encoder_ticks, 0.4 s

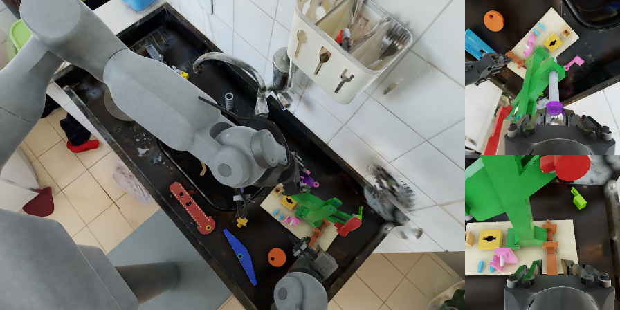R joints 39 20 -102 114 116 -15 37, 492 -291 223, 52 6 -86, 10 -100 -1, 33. L joints -41 -76 71 -94 43 -34 49, 537 -156 434, 44 -35 -82, 62 78 0, 27. Camera 293 -157 1080, 23 25 -94, 73 -68 0
2497,2281,883,3351,3371,1872,2470,33,1587,1183,2851,974,2536,1666,2606,27

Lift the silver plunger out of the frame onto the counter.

2497,2281,883,3351,3371,1872,2470,34,1508,1182,2848,983,2465,1644,2603,0
